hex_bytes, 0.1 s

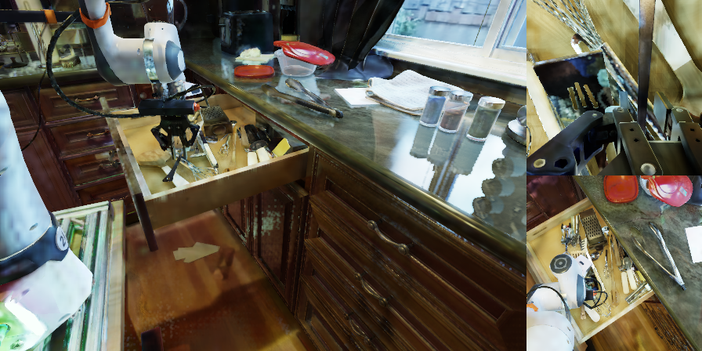R -251 420 747, 1 99 -12, -100 0 -6, 25. Camera 293, 0 55 83, 100 0 0

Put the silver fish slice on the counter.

800800800800800800B34
